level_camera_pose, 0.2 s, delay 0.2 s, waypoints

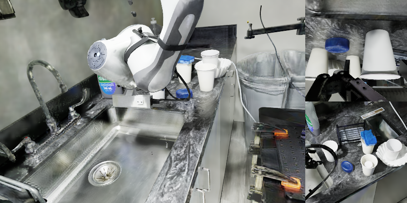R -47 330 736, 32 63 71, -92 3 38, 79. Camera 428, -7 47 88, 99 15 0
R488583434532563571408503538079

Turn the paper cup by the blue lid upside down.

R483589436536526589407501537088
